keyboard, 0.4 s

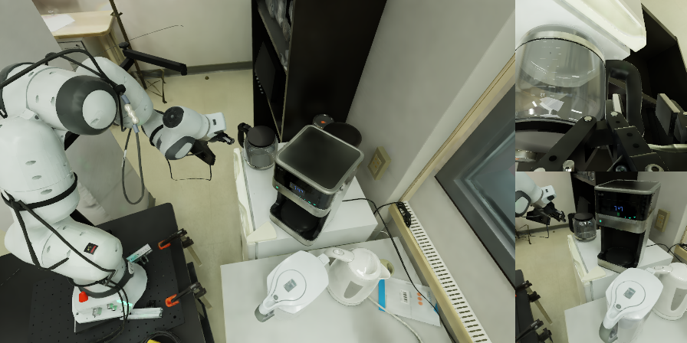R -122 797 780, 38 78 49, -79 0 61, 38. Camera 943, 0 80 61, 100 0 0

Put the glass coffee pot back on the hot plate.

> a7 f10 w8 e1 x1
